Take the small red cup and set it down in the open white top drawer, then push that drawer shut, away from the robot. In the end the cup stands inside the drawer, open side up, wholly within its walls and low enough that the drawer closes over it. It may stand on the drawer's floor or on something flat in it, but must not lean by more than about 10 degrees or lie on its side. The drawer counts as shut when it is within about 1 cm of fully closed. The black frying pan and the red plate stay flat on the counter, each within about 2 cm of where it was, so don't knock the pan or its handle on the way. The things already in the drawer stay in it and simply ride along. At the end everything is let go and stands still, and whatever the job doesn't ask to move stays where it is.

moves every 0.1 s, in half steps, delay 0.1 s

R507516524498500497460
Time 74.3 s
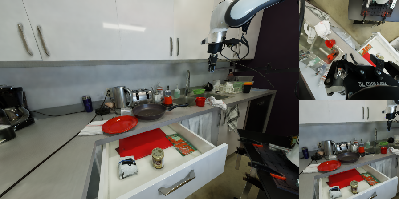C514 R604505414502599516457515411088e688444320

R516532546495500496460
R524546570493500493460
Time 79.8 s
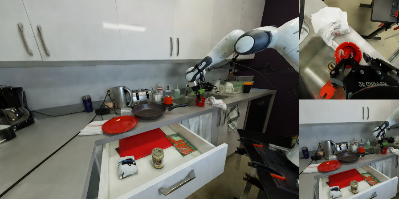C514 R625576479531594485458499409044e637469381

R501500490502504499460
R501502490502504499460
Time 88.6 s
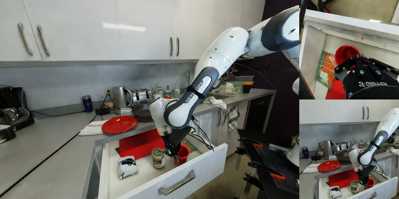C514 R531617352530595486423515438008e602478343

R488528484493504504492
R486516485493504504492
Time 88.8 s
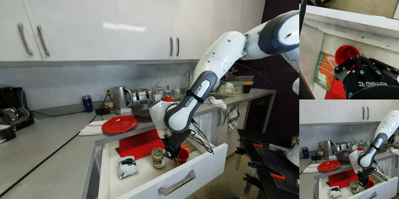C514 R531621352530595486423515438008e601480343

R488508484494504506492
R490506483493504504492
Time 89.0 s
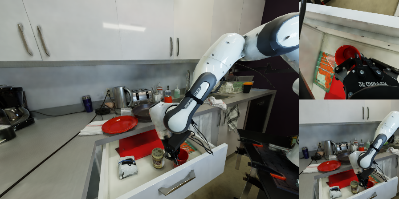C514 R531621352530595486423515438008e601481344

R492504484493504504537
R492502484493504504537
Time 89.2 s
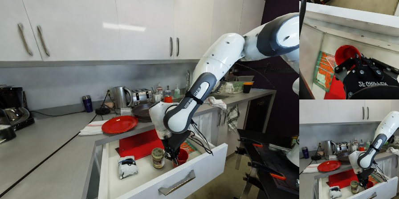C514 R531621352529595486423515438008e601481344

R492504484493504504536
R494504487495504503526
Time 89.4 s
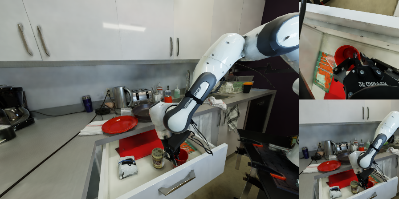C514 R530621351529595486423514438023e601481344

R495492489495504503517
R497480490495502503507
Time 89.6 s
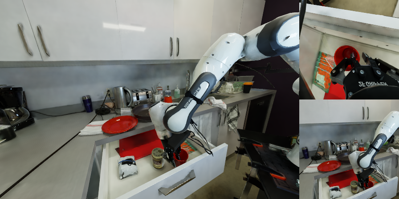C514 R530621351529595485422514439045e601481344

R498448492
R500416493
